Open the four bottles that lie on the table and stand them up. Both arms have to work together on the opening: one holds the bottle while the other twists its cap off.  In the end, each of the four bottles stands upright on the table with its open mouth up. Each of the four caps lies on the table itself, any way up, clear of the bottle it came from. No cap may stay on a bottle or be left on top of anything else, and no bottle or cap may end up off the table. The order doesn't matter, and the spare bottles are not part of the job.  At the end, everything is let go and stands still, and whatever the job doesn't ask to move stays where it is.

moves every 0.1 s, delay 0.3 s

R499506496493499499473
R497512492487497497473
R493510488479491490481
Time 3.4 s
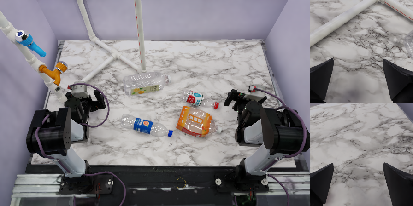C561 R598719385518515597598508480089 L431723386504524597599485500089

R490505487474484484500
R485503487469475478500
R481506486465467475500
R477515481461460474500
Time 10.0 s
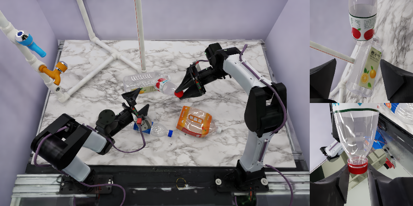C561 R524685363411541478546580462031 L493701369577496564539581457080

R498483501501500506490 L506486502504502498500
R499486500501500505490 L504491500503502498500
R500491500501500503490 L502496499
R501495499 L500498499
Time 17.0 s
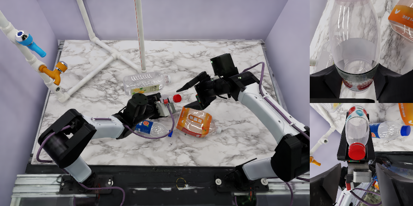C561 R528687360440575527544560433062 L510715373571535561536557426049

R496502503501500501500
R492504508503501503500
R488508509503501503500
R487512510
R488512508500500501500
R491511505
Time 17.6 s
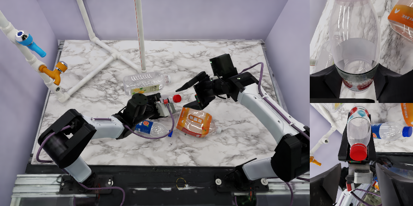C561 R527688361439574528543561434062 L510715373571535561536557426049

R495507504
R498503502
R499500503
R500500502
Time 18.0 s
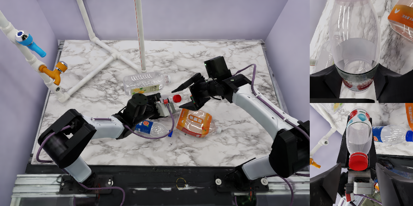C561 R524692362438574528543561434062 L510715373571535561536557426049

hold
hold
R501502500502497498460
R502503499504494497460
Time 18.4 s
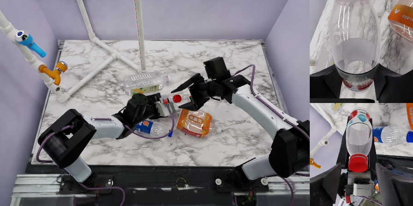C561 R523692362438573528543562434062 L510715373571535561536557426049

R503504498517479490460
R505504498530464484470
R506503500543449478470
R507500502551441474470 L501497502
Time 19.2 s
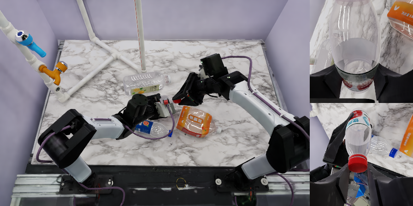C561 R524694362438573528572568483031 L510716372570537562535557426049

R506493507555438473490 L502497501
R505492507554439473490 L502497501
R505491505548446477490 L503496501
R504490502544452479490 L504494501502501497490
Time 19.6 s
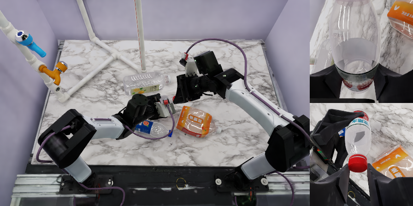C561 R524694362438573528572539557031 L510716372570537562535557426049

R505490499532465485490 L506493501502501497490
R506491496522475490490 L505495500502502498490
R509491494511486494490 L504497499
R512491491504493496490 L503500499
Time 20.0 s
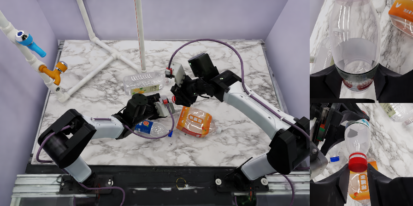C561 R524693362438573528536495593031 L509716373569537562536557426049

R514487491502497498490 L502502498
R516483492 L500503499
R514484493 L498503500
R511486495 L496505501
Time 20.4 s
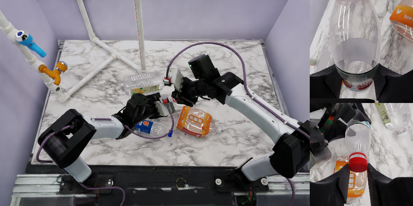C561 R524691362438573528522482596031 L510714373571534562536557427049

R510488497 L495505502499497502490
R509488498 L495505502499497502490
R508488498 L495505502499497502490
R508488498 L496505502499498502490
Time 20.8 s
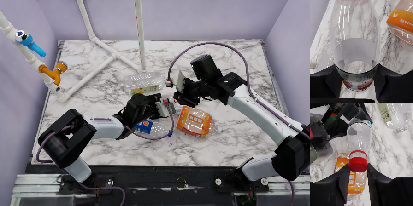C561 R526690360438574528520481596031 L511714372573533560535557426049

R505488499 L497505501
R502488501503500502490 L497504501
R499491501503499502490 L498504500
R498497502 L498504500
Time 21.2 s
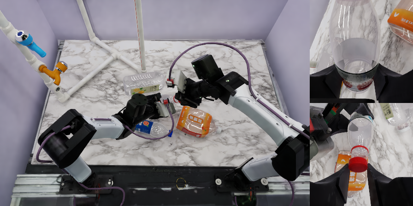C561 R528690360440575527521482596031 L511714372572533561536557426049

R498500502 L499504499
R498501502 L499503499
R498501501 L500503499
R497501501
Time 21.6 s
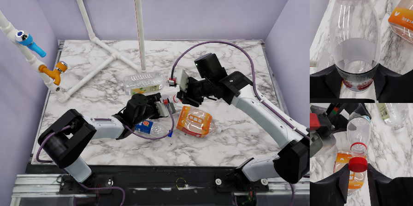C561 R528687360439574529520480596031 L511714373571534561536557427049

R497501501
R498501501
R498501501
R498501501
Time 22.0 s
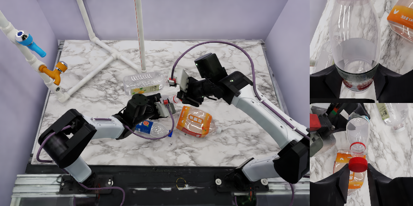C561 R529687360439574529520480596031 L511715372571535561535557426049

R498501500
R499502500
hold
R500502500
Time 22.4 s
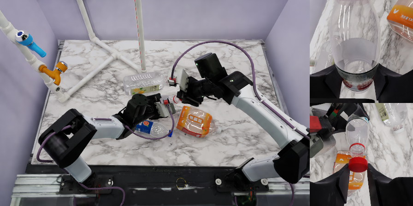C561 R528687360438573529520479596031 L511715372571535561535557426049

R506502497498500498490 L509495509498497495490
R511501494497499497490 L518492518496495490490
R530504495496502495490 L538488538493492482490
R547507496495505492490 L553484553492490476490
R563516499493511488490 L564483564491489472490
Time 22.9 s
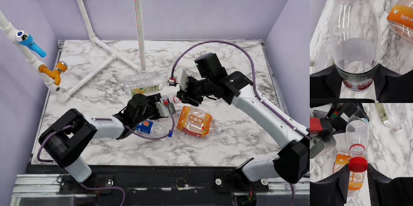C561 R528686360438573529520479596031 L511715373571535561536556426049

R571525498491514485490 L566484565491489470490
R573537496487517482490 L565487565491489469490
R575548495484520479490 L565490564490490469490
R573555495481522477490 L564495562490491470490
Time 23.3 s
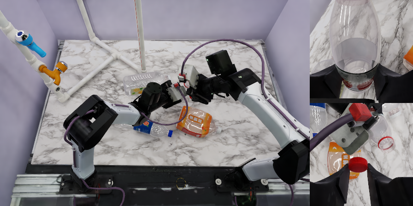C561 R540688363444577532527481594031 L527715389571529564551543425049

R571560495479523475490 L562499560490492471490
R568565494476523474490 L553502552491494475490
R566564492474524474490 L545507544492496480490
R560563492475523477490 L533507532493497485490
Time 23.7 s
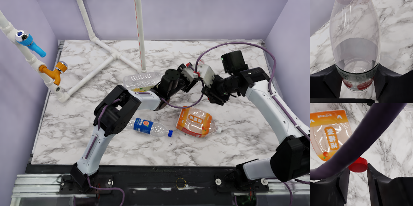C561 R560698366463587532543486589031 L548715411571514569566522428049

R555562492476522479490 L526504525495498488490
R541557492482516484490 L516510516497499491490
R528552494487511488490 L510515510499499493490
R516541492492506492490 L504522505498499496490
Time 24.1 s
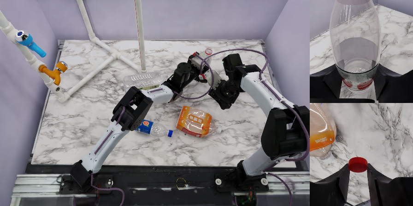C561 R577717368486598516559495580031 L563717425570503572572505430049

R511534489494504494490 L502524502
R509523486495503495490 L501513502
R509515484494502495490 L501503502501499497490
R509509485494502495490 L501503501
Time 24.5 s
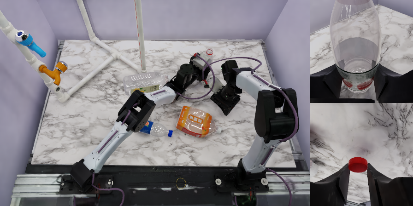C561 R584733369495600506566499575031 L566724428569502572572500431049

R509507485494502495490 L501503501
R509506484494502495490 L500503501
R509506484494502495490 L501503500
R509505483494502495490 L500503500
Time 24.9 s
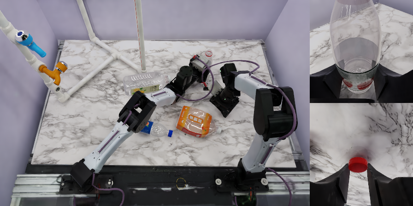C561 R584736369495600506567499574031 L566726429569501572572500431049

R509505483493502495490 L500503500
R508504485494502496490 L500503500
R506502489495502497490 L500503500
R504501491496501498490 L501503500
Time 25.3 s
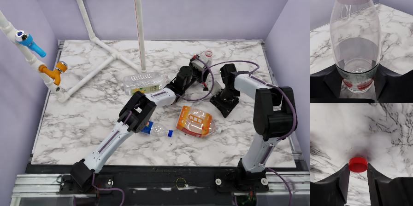C561 R584737368496600505567499574031 L566726429569500572572500431049

R502500494 L501503499
R500500496 L501503499
R499500498 L500503499
L501503499
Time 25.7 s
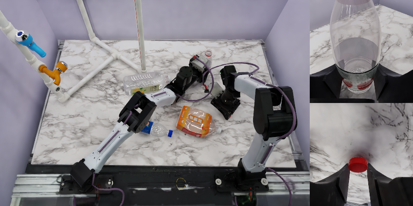C561 R586738366499600502568499573031 L566726429568499573573499432049

L501503499
R499500500500500500533 L500502499500501500533
R499500498500500500533 L500501499500501500534
R499493496498499501528 L498497497501501499538
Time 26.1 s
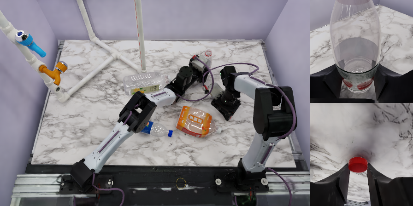C561 R586738365500600501568500573031 L566726429568499573573499432049

R498486494497499501500 L496491495502501498510
R493472494500495507500 L489484488503500497505
R487459498504491512500 L483474482504500496500
R477455493514482526500 L478455476506500495500
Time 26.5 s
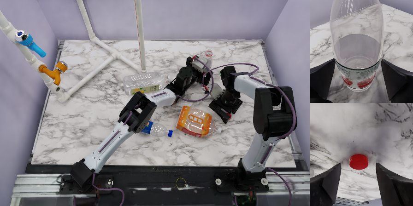C561 R586738364500600499568501573061 L566728429568501573573499432086

R470455486523474538500 L476445473506501494500
R470469469530470541500 L476444474506501494500
R470484457533469540500 L479445476507501493500
R476496464528477530500 L486447483507500493500
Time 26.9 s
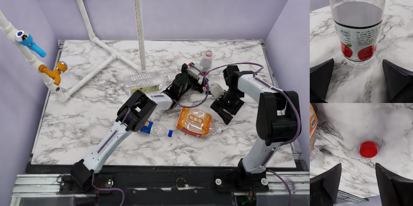C561 R584729359486599502561507579061 L558735421568507573573499432089

R483500478523485521500 L491452489507500494500
R487496499517490513500 L497455496507500494500
R489495508513493509500 L500458498507501494500
R490492513511494506500 L502459499507501494500
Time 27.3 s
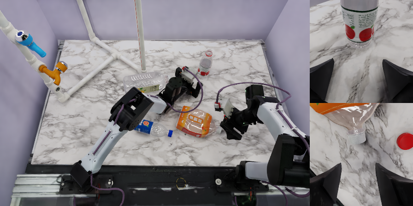C561 R581728341459590514546507589061 L552732414568509573573498432089

R491492513510496505500 L502459499507501494500
R493493511508496505500 L501460499507501494500
R493493510508497505500 L501460499507501494500
R494494509506497504500 L501462500506500495500
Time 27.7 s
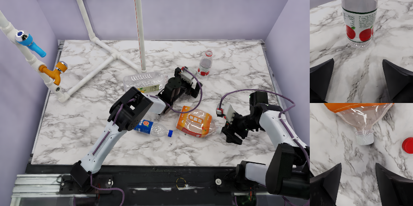C561 R580728340453587518542504591061 L551732414568508573573498432089

R496495506505498502500 L502468501506500496500
R497497503 L502481501504500497500
R499499501 L501497499
L500510499
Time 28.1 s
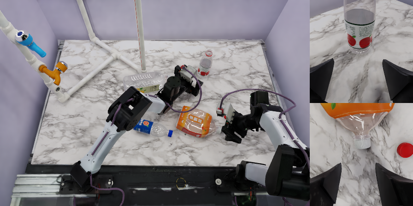C561 R578727342450584521539501592061 L551724414568503573573498432089

R500502499 L499513499498500503500
R500502499 L499513499498500503500
R500502498 L499512499498500503500
R500502499 L499512500498500502500
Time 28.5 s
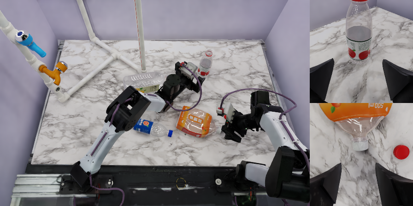C561 R578726343449583523539498592061 L552718414568497573573498432089

R501502499 L499511500498500502500
R501501499 L499511500
L499511500498500502500
L499510500
L499509500
L499507500
L500506500
L500505500
hold
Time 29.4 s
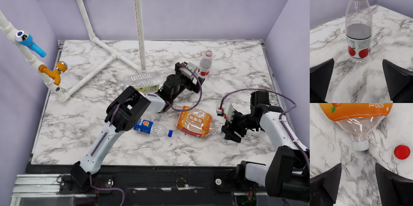C561 R578726342449583523539499592061 L552720414568499573573498432089

hold
L500497501
L500497500
L500497500
